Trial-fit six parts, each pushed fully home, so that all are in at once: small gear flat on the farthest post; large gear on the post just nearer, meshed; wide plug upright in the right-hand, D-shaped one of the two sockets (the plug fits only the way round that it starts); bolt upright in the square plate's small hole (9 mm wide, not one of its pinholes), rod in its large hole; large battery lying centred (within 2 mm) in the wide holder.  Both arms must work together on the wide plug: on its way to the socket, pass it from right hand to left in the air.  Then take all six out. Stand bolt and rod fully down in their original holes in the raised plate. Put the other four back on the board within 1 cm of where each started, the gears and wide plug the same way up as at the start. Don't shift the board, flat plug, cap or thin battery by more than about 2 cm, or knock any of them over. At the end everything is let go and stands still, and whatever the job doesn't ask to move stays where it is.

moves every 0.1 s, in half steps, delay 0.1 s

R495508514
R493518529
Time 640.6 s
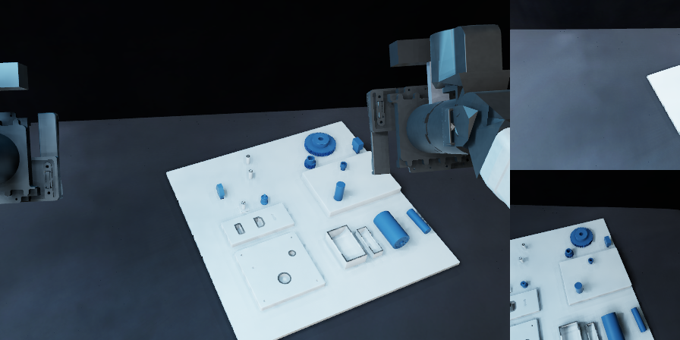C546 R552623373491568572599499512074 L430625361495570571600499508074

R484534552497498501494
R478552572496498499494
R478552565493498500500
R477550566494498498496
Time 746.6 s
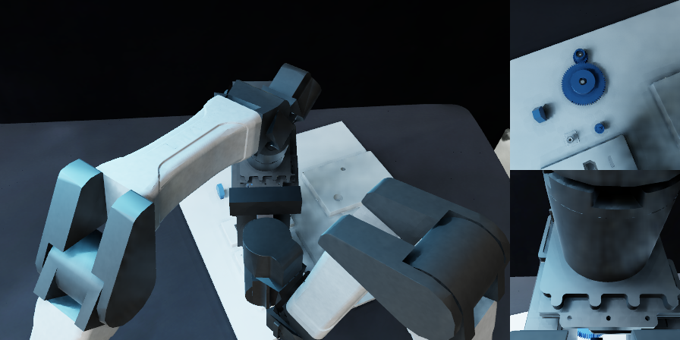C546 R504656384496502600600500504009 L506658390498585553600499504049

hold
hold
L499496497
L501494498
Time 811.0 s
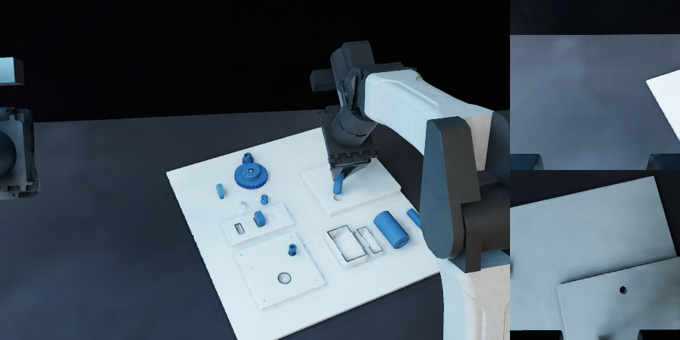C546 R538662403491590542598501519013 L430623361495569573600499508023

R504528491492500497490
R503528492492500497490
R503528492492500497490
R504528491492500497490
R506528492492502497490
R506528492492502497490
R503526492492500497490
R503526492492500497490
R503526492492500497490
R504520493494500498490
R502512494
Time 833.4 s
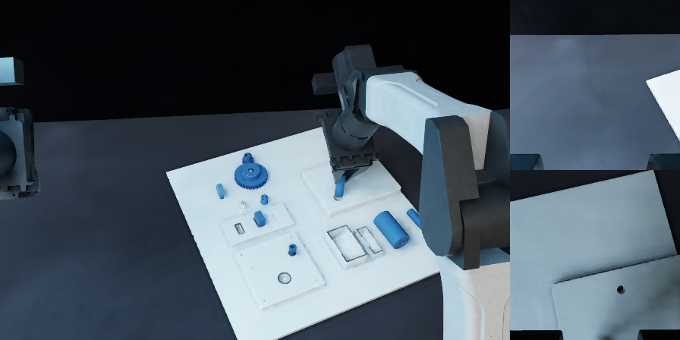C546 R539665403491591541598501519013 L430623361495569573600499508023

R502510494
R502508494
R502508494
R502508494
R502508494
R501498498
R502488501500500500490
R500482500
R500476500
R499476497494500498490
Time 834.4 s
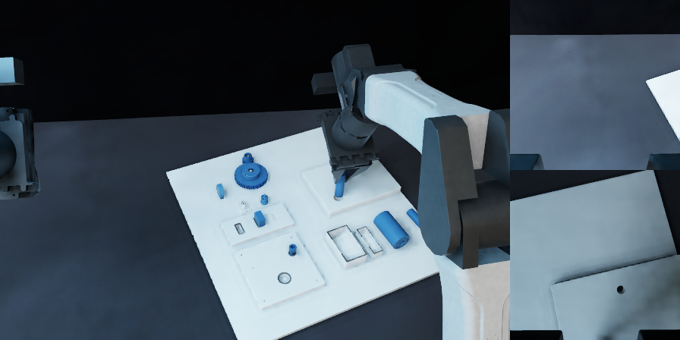C546 R539665403491591540598501519013 L430623361495569573600499508023

R500476493488500497490
R499478487481500497490
R500482483479500495490
R500488483483500496490
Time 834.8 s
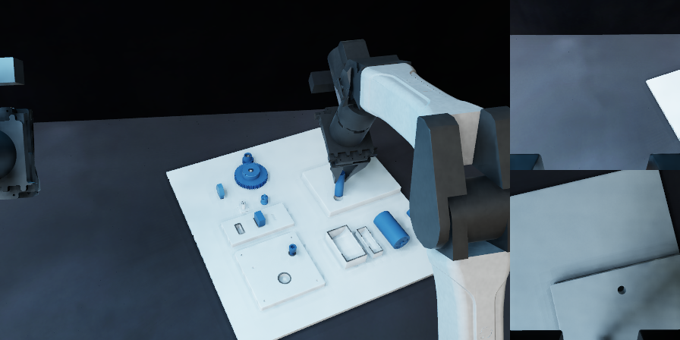C546 R539665404493594534598500519013 L430623361495569573600499508023

R501492481489500498490
R501492481493500500490
R501492481
R501492481
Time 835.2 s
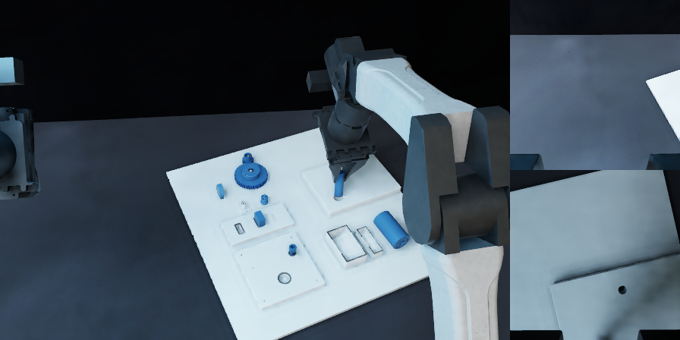C546 R539665404494595531598500519013 L430623361495569573600499508023

R502492482
R502492482
R501492481
R501492484
R500494486
R500492490
R498490506
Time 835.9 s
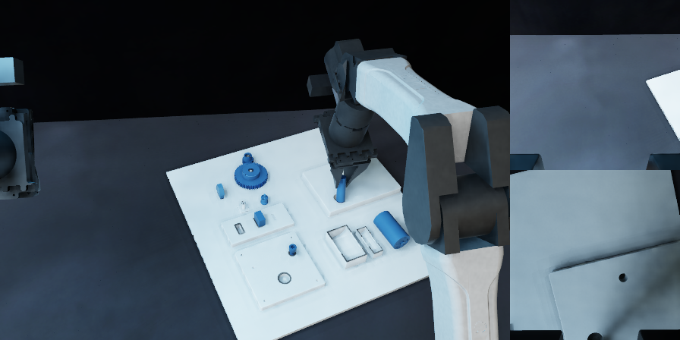C546 R540665401495596527598500518013 L430623361495569573600499508023

R498490506
R498492506
R498492506
R498492506
R498492506
R498492506
R498492506
R498492506
R498492506
R498494506
R498498506
R499500509
R499502509
R499504509
R498504511
R498506513
R498508513
R498508513
R497510515
R499510516
R498512518
R498512518
R498512518
R498512518
R498512518
R498512518
R497512515
R498512511
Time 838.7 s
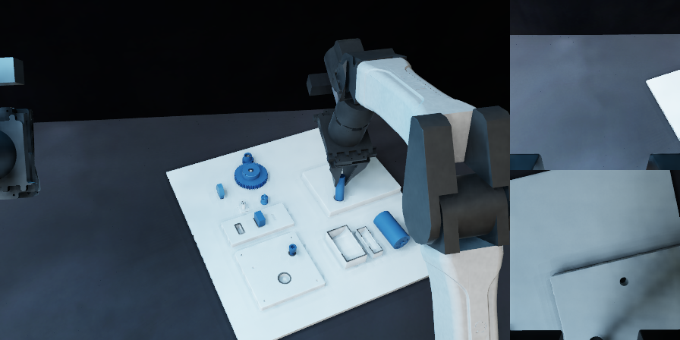C546 R539665402494596528598500519013 L430623361495569573600499508023

R500510507
R501506503
hold
hold
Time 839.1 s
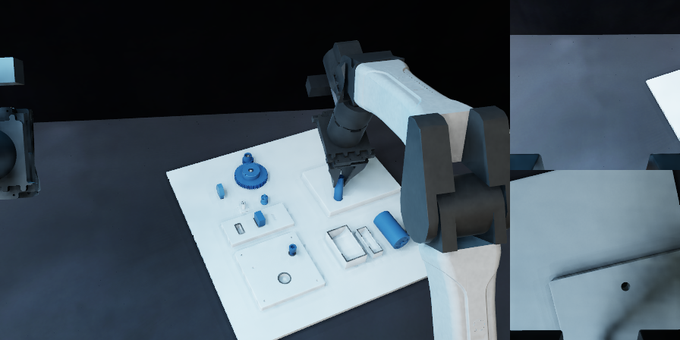C546 R539666403494596528598501519013 L430623361495569573600499508023

R502500501504500501490
R502500501509500501490
R503500499513500502490
R502500497518500502490
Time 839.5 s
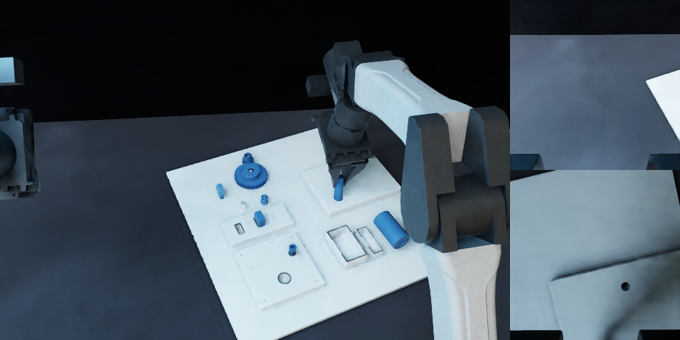C546 R539666403494596529598501519013 L430623361495569573600499508023

R501500498518500502490
R502500497518500502490
R502500497515500503490
R502500497518500502490
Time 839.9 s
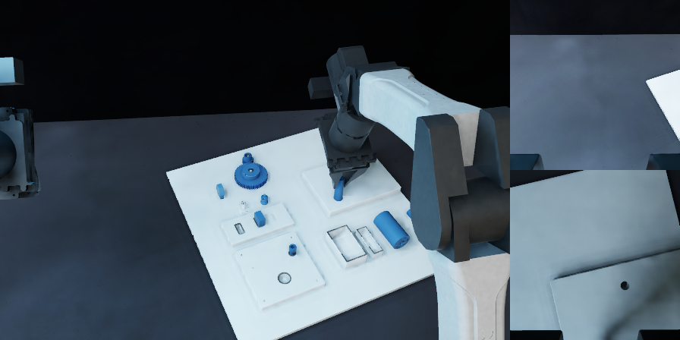C546 R539667402493593535598501519013 L430623361495569573600499508023

R502498497518500502490
R502498497518500502490
R502498497518500502490
R503500495518500502490
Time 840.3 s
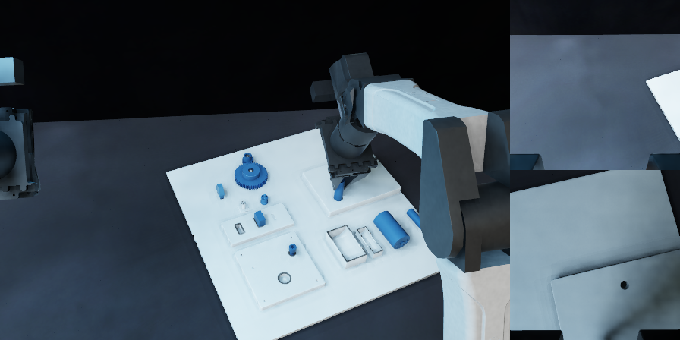C546 R539667402491590542598501519013 L430623361495569573600499508023

R503502495519500503490
R503504495519500503490
R502502497515500503490
R502502497509500501490
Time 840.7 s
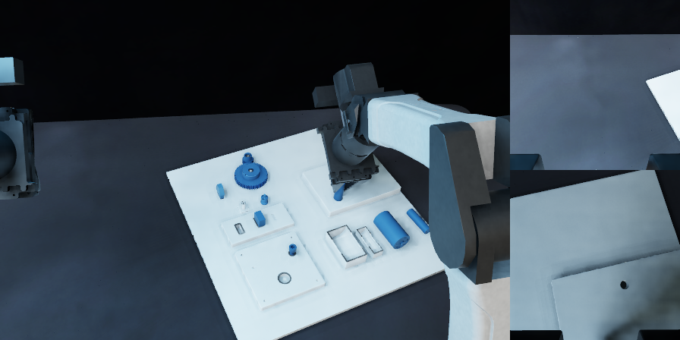C546 R539668401490587549598501519013 L430623361495569573600499508023

R502502497507500500490
R502502497
R502502497
R502502497
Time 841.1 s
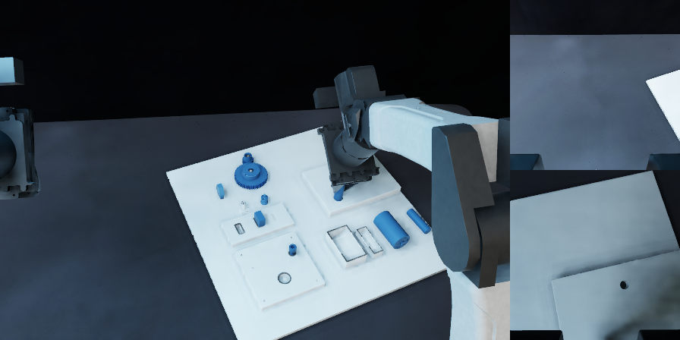C546 R539668401490586550598501519013 L430623361495569573600499508023

R502502497
R502502497
R502502497
R502502497
R502502497
R502502497
R502502497
R501498498503500499490
R500496500500500500490
R500494500500500500514
R500494500500500500514
R500492500500500500514
R501492498
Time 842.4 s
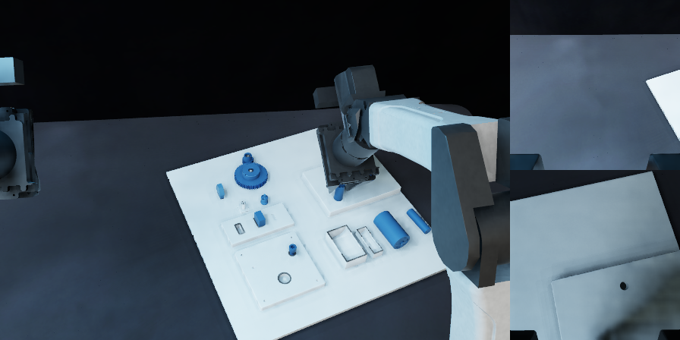C546 R539668401490586550598501519028 L430623361495569573600499508023

R501484498
R501476496
R502460494
R502450489
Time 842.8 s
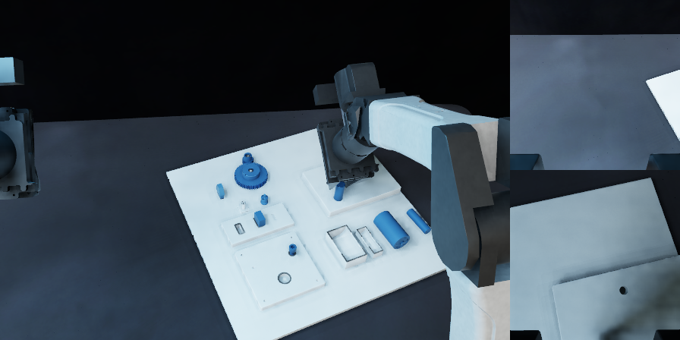C546 R539667403490585552598501519027 L430623361495569573600499508023

R500428478
R499414466494498498500
R483426436494490498500
R467440410496484499500
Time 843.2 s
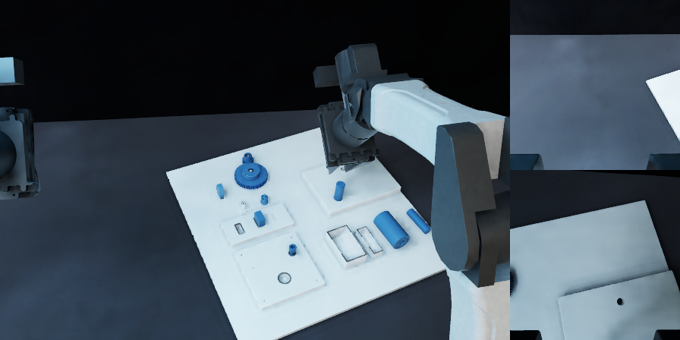C546 R538659405489584553598501519027 L430623361495569573600499508023

R455450392498478499500
R450468384498476499507
R453480388498474499507
R454486396502474501500
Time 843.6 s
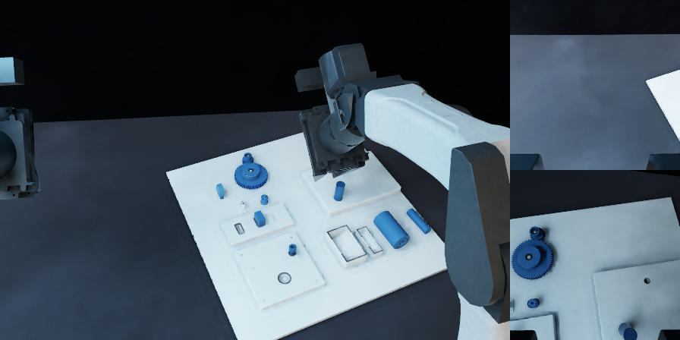C546 R530654393484584553596501528032 L430623361495569573600499508023

R470484427504480501500
R467486434508480503500
R463490436512480503500
R460496427511478502500
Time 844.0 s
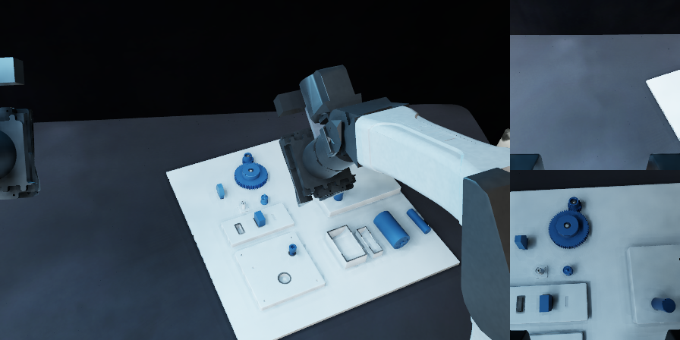C546 R523655382479584550593501537034 L430623361495569573600499508023

R467516439509482501500
R481526463511488502500
R496526481509494501500
R502526487508498503500
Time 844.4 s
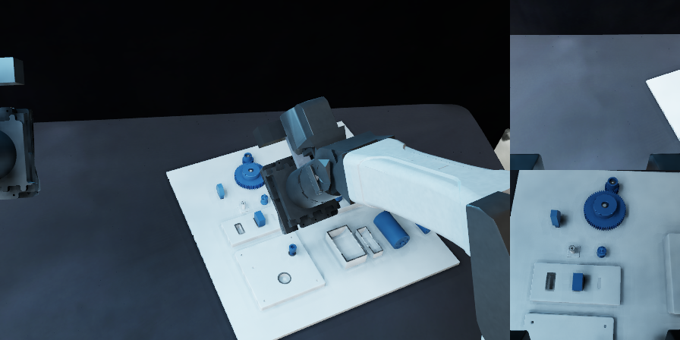C546 R518661373474583549589501545034 L430623361495569573600499508023

R500518493508498503500
R498520492508498503500
R501522488
R502522487
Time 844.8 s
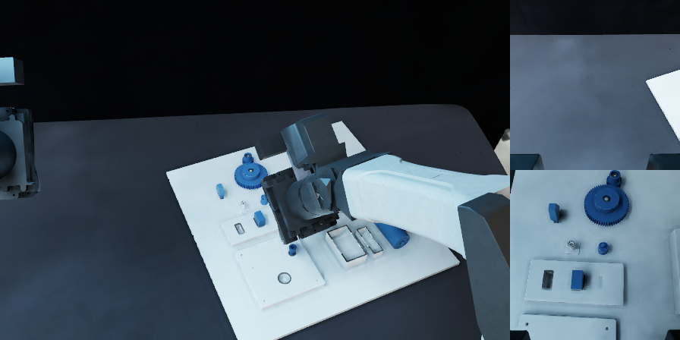C546 R517665373473581551589501545034 L430623361495569573600499508023

R505522486
R506524485
R507528483
R506530480
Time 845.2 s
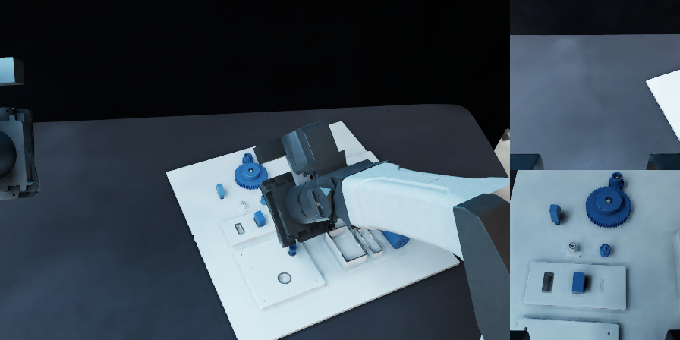C546 R517667374471580553589501546034 L430623361495569573600499508023

R506528480
R506522480
R508516481
R508512481
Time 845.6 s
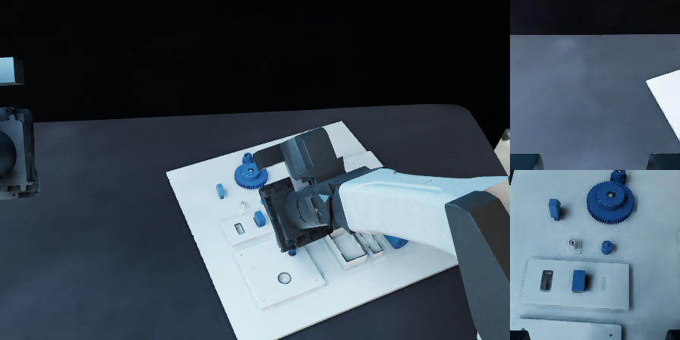C546 R516669374471580553589501546034 L430623361495569573600499508023

R509512480495500497500
R509514480495500497500
R509514480495500497500
R508512481495500497500
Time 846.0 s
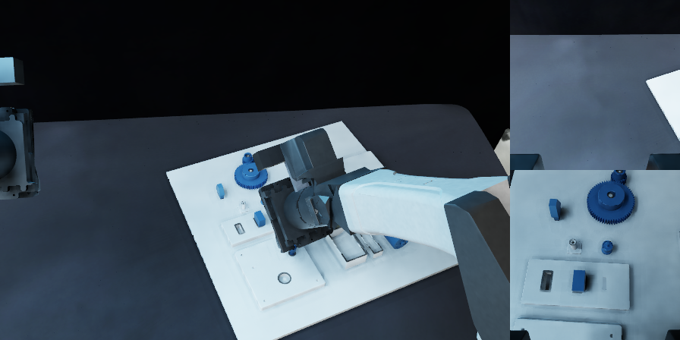C546 R517670373471580553589501546034 L430623361495569573600499508023

R506504487
R503496495
R503496495
R503496495
R503496495
R504496498
R504496498
R504496498
R504496498
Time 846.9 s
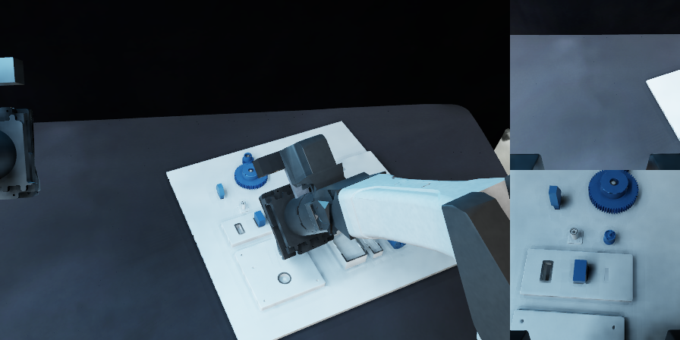C546 R517671371472581551589501546034 L430623361495569573600499508023

R501496498
R501496498
hold
hold
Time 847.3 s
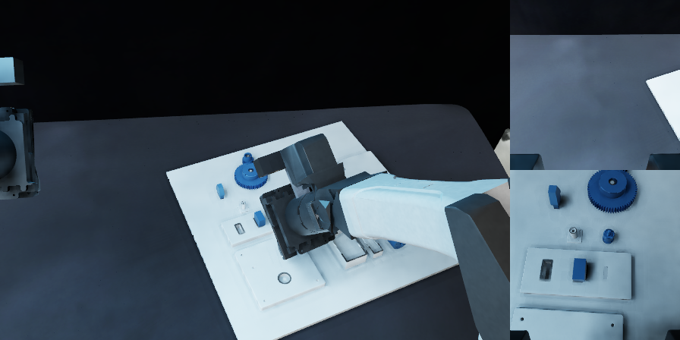C546 R517671371472581551589501546034 L430623361495569573600499508023

hold
hold
R499500502500500500466
R500500500500500500466
R499500502500500500480
